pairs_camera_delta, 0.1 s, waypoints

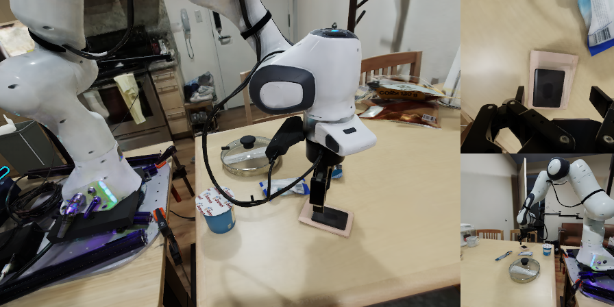R 212 102 536, 16 83 53, 47 -54 70, 88. Camera 475, -17 -82 -54

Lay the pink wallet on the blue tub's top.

position x=+11 y=+12 z=+8 rotation rx=+1.7 ry=+3.2 rz=+0.9
